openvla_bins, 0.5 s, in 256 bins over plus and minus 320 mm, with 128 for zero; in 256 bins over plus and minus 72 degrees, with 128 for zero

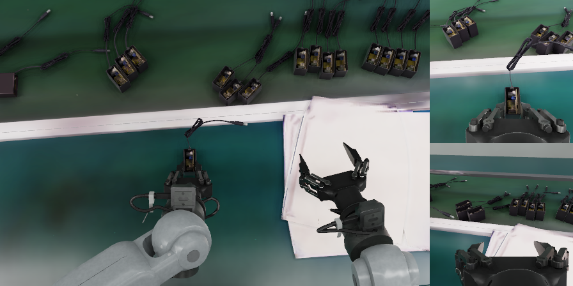R 211 15 1180, -21 -64 74, 97 -25 6, 89. L -52 44 1246, -1 -44 90, 100 -1 0, 26. Camera 1252, 0 -24 -97

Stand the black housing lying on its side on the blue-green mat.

128 128 128 128 128 128 255 124 136 117 128 132 145 0
